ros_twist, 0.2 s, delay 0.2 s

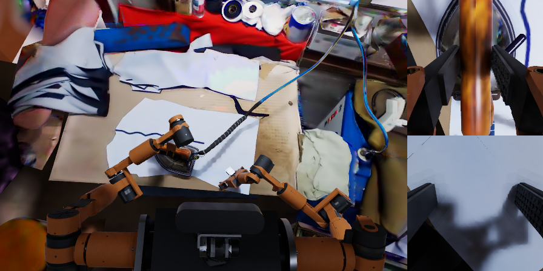R 340 -78 5, 24 21 -95, 64 -77 -1, 73. L 433 170 126, 4 13 -99, 96 -28 0, 31. Camera -29 24 1380, 39 1 -92, 2 -100 0

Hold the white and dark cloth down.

right_twist: {linear: {x: 0.000, y: 0.000, z: 0.000}, angular: {x: 0.00, y: 0.00, z: 0.00}}
right_gripper: {position: 0.072}
left_twist: {linear: {x: -0.004, y: -0.007, z: -0.049}, angular: {x: 0.00, y: 0.00, z: 0.00}}
left_gripper: {position: 0.000}
